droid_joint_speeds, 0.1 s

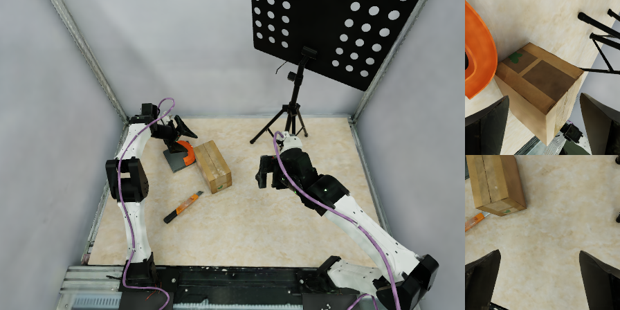R joints 38 68 70 -39 11 24, 284 -113 261, 72 33 -61, 23 -94 -23, 89. L joints 3 137 123 -53 45 -33, 517 204 121, 31 -69 -66, 31 -58 75, 78. Camera -111 -12 986, 54 3 -84, 1 -100 -3

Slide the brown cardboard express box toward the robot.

[0.00, 0.00, 0.00, 0.00, 0.00, 0.00, 0.00, -0.07, 0.19, 0.08, 0.04, 0.00, 0.00, 0.14]
